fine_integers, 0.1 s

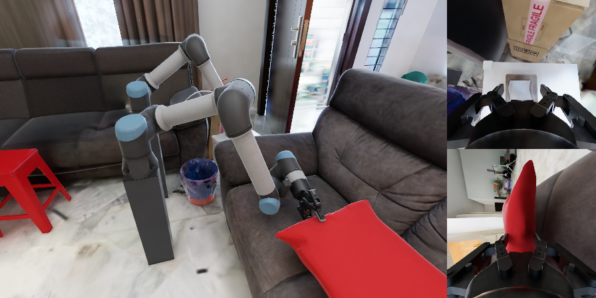R 592 -687 574, -3 -95 -30, 0 30 -96, 58. L 619 372 421, -10 33 -94, 96 28 0, 85. Camera 141 -1109 1204, 22 82 -53, 96 -26 0
59210,-68698,57447,-346,-25094,18497,5819,61946,37230,42058,-17125,-22713,-3029,8464

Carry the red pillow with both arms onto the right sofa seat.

59149,-68947,57234,-356,-25106,18489,2811,61932,37227,42049,-17123,-22701,-3019,8480
